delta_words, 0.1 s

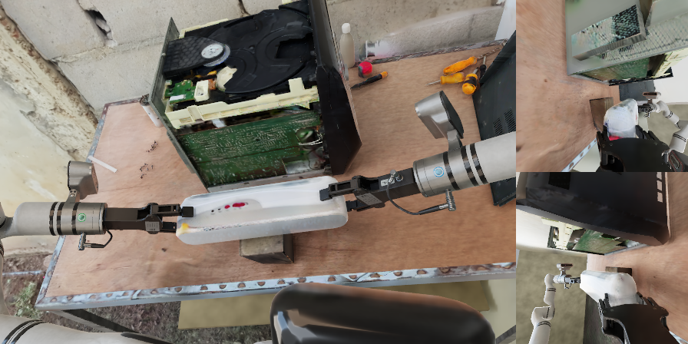R 5 555 319, -89 44 12, 45 89 9, 62. L -276 553 317, 89 44 10, 44 -89 -8, 62. Camera 689, -20 79 58, 97 24 0

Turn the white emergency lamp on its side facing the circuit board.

R left 8 down 1 near 4 tipnear 7 ccw 1 tipleft 1 close 11 L right 7 down 2 near 1 tipnear 6 cw 1 tipright 1 close 11
